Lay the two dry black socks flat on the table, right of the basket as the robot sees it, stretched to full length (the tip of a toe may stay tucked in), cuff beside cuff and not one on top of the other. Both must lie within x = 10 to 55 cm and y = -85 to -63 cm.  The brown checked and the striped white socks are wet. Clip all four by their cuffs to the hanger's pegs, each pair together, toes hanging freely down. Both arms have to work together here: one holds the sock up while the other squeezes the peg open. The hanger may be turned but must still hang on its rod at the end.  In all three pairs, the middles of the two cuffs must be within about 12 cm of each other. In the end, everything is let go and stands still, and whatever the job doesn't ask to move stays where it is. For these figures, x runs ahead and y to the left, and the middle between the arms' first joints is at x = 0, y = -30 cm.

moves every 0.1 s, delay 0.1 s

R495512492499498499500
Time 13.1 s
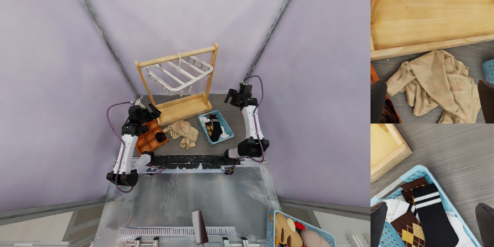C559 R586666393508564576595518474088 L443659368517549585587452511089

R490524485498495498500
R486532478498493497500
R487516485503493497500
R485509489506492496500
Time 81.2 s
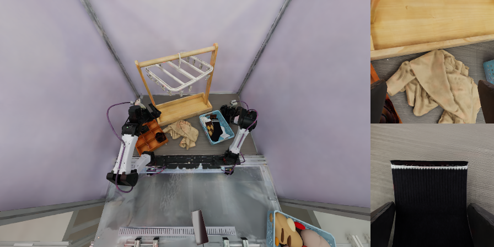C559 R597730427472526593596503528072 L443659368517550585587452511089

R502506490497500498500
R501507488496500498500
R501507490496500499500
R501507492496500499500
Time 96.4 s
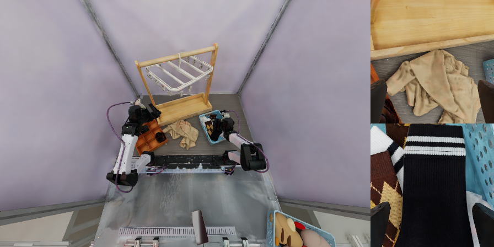C559 R570722377492554584599511503082 L443659368517550585587452511089

R498509506504503498500
R498510505504504498500
R499510502503503498500
R501507500501502499500
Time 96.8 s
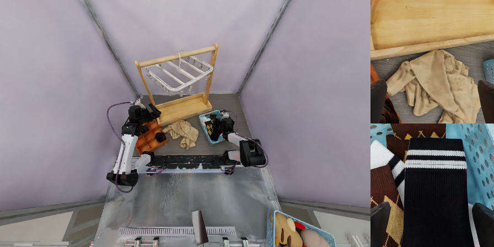C559 R569723380494550586599510501082 L443659368517550585587452511089

R502506499
R501507497
R501508496
R501509495
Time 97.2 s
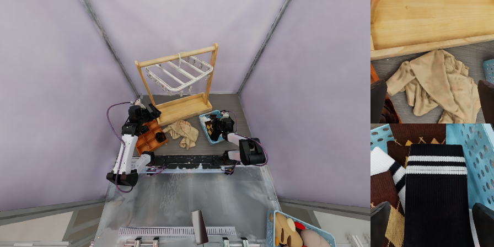C559 R569722381494549587599510501082 L443659368517550585587452511089

R501509495
R501508495
R500504497
R499502499
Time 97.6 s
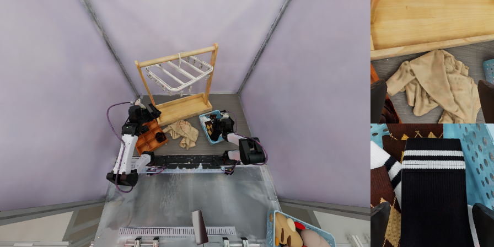C559 R570724379495550586600509500082 L443659368517550585587452511089

hold
hold
hold
hold
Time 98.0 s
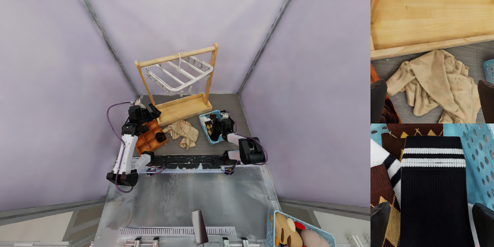C559 R570725379495551586600509500082 L443659368517550585587452511089

hold
R500502502
R500504503
R501507504499500501500
R501507505
R501505506
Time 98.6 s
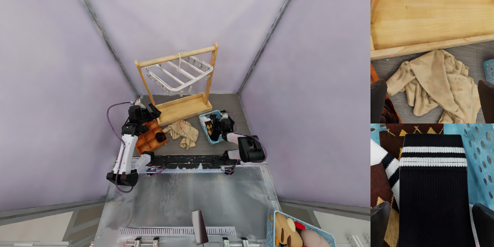C559 R570727380496552585600509500082 L443659368517550585587452511089

R501501506
R501498505
R501498503500500501494
R501498502500500501494
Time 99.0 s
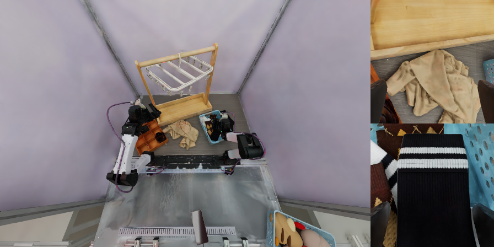C559 R570728381495552585600509500080 L443659368517550585587452511089

R501498502500500501489
R501498502500500501489
R500498502500500501489
R501498502500500501489
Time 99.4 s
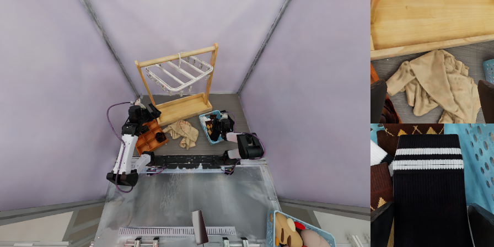C559 R570728381495552585600510499073 L443659368517550585587452511089

R501498502500500500494
R500498502500500500494
R499498502500500500494
R499498502500500500504
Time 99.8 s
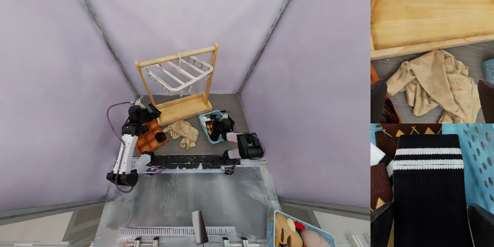C559 R570728381496552585599510499073 L443659368517550585587452511089

hold
hold
hold
hold
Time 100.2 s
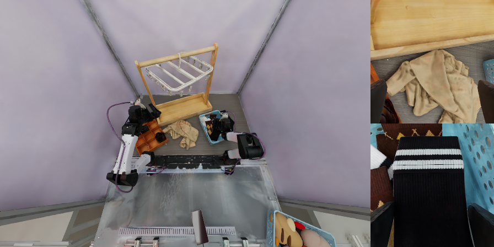C559 R570727381496552586599510499073 L443659368517550585587452511089

R498492498
R496484496
R494475495
R493470494
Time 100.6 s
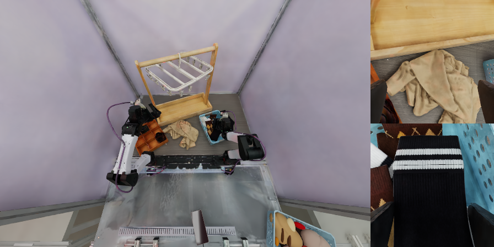C559 R569724381495552586599511499073 L443659368517550585587452511089

R493473492
R495479490
R497490490496501499500
R499498492496501498500
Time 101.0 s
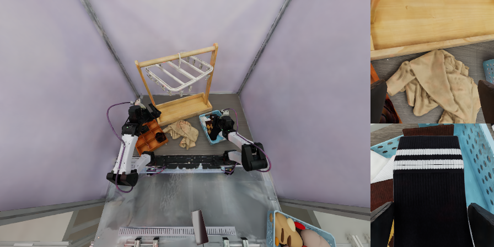C559 R567715381494549587599512500073 L443659368517550585587452511089

R501504494497501498500
R500504495
R500501498
hold
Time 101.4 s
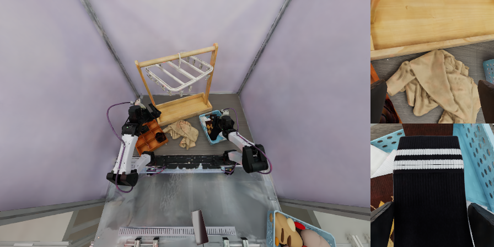C559 R567715379495552585599511499073 L443659368517550585587452511089

hold
hold
hold
hold
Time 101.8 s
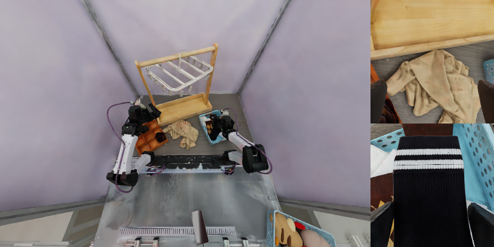C559 R567715379496552585599510499073 L443659368517550585587452511089

hold
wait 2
R499479498500500498500
R499455498500500496500
R499433499500501494500
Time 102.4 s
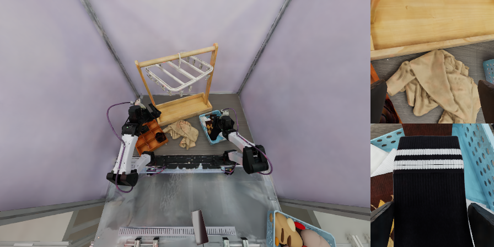C559 R567712378496552585600509499073 L443659368517550585587452511089

R501422500501502492500
R503432494496503491500
R506445489492503489500
R515454486491503489500
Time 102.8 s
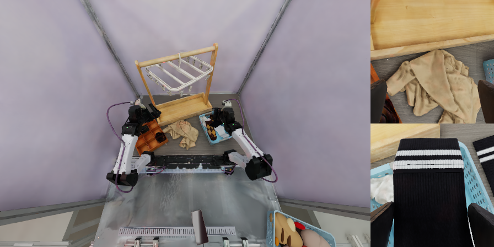C559 R565685381498545589600506499073 L443659368517550585587452511089

R522459485491504489500
R534475482491504491500
R542486481492504493500
R546494481492503494500
